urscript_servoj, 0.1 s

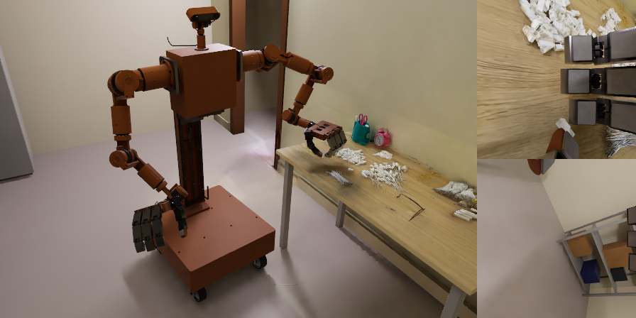R joints 109 -80 -140 -44 -98 93 150, 505 -447 17, 58 15 -80, -16 98 7, 114, tips -129 -30 147, -226 -162 111, -205 -196 107, -176 -221 95. L joints -127 -30 29 98 78 -92 47, 401 533 40, 0 9 -100, 72 69 6, 14, tips -133 68 121, -117 89 116, -86 108 115, -63 132 104. Torso joints 584. Base. Camera 1590 -904 987, -72 51 -47, 58 81 0
servoj([1.9048, -1.3906, -2.4432, -0.7737, -1.7090, 1.6308, 2.6264]) # right
rq_move(0) # right
set_thumb([-0.129, -0.030, 0.147]) # right
set_index([-0.226, -0.162, 0.111]) # right
set_middle([-0.205, -0.196, 0.107]) # right
set_ring([-0.176, -0.221, 0.095]) # right
servoj([-2.2104, -0.5235, 0.5123, 1.7038, 1.3597, -1.5973, 0.8142]) # left
rq_move(226) # left
set_thumb([-0.133, 0.068, 0.121]) # left
set_index([-0.117, 0.089, 0.116]) # left
set_middle([-0.086, 0.108, 0.115]) # left
set_ring([-0.063, 0.132, 0.104]) # left
set_torso([0.584])
set_base([0.000, 0.000, 0.0000])

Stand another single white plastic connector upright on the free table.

set_index([-0.225, -0.162, 0.112]) # right
servoj([-2.2080, -0.4722, 0.6320, 1.6387, 1.6089, -1.5874, 0.6836]) # left
rq_move(229) # left
set_thumb([-0.133, 0.068, 0.120]) # left
set_index([-0.118, 0.089, 0.116]) # left
set_middle([-0.086, 0.107, 0.115]) # left
set_ring([-0.063, 0.131, 0.104]) # left
set_base([0.000, 0.000, 0.0002])
